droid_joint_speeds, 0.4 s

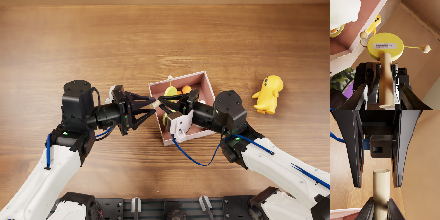R joints 31 79 29 37 -34 -64, 281 29 188, 41 89 -20, 58 -8 81, 14. L joints -9 69 32 6 59 -98, 267 60 197, 30 -92 -26, 61 -2 79, 33. Camera 64 29 785, 31 -1 -95, -2 -100 1

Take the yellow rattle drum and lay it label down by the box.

[0.02, -0.23, 0.07, -0.33, 0.06, 0.02, 1.00, 0.37, -0.09, 0.16, -0.72, 0.30, 0.62, 0.65]
